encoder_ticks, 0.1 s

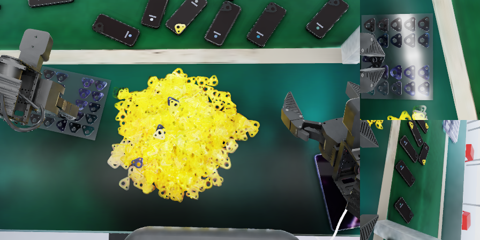R joints 31 -27 -17 -160 -57 64 -28, 372 -225 139, 80 14 -58, 18 -98 0, 108. L joints 71 108 53 -111 138 53 47, 345 302 34, 1 0 -100, -21 -98 0, 21. Camera 153 3 870, 20 5 -98, 1 -100 -4
2405,1744,1849,230,1397,2774,1729,108,2855,3281,2652,780,3616,2646,2581,21

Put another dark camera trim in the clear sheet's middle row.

2405,1744,1849,230,1397,2774,1729,108,2869,3294,2651,810,3592,2652,2551,11
